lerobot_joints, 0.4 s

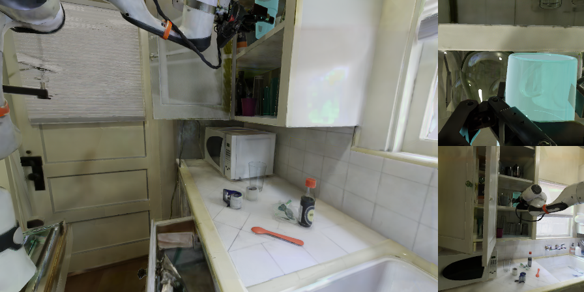R joints -12 10 9 -79 -62 165 60, 802 -47 707, 95 -28 -12, 28 96 0, 71. Camera 235 -569 386, 55 81 -19, 83 -56 1
{"j1.pos": -12.2, "j2.pos": 9.7, "j3.pos": 8.8, "j4.pos": -78.9, "j5.pos": -61.9, "j6.pos": 165.0, "j7.pos": 59.9, "grip.pos": 80}

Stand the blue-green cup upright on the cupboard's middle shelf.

{"j1.pos": -11.6, "j2.pos": 13.1, "j3.pos": 9.0, "j4.pos": -75.4, "j5.pos": -61.8, "j6.pos": 164.3, "j7.pos": 59.8, "grip.pos": 34}
